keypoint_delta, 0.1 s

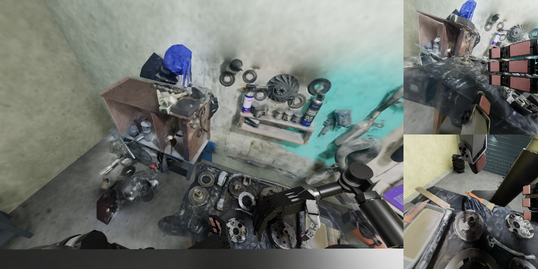R 363 748 180, -43 -5 -90, -54 82 21, 114, tips -36 85 167, 55 207 224, 54 235 200, 52 252 167. L 45 887 214, 55 82 16, -38 42 -82, 49, tips -23 -98 157, -27 -147 162, -34 -170 139, -33 -186 110. Base. Camera 927, 0 71 71, 100 0 0

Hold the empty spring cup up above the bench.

R500500500497504501502496499t500500500m500500500r500500500 L502502500501498503498502495t499500500i500499500m500500500r500499500 B500500500
